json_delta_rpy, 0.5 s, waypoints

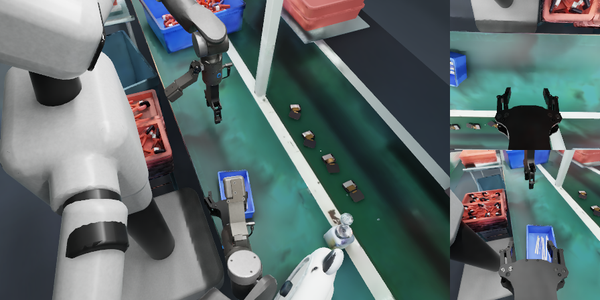R 245 -135 126, 20 86 -47, 97 -23 -1, 72. L 317 151 111, -1 0 -100, 2 100 0, 71. Camera 128 -433 817, 20 51 -83, 93 -37 0

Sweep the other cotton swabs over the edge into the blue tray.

{"right": {"position": {"x": 0.5, "y": -0.1, "z": 5.3}, "rotation": {"roll": -0.1, "pitch": -0.3, "yaw": 0.1}, "grip": 1.00}, "left": {"grip": 1.00}}
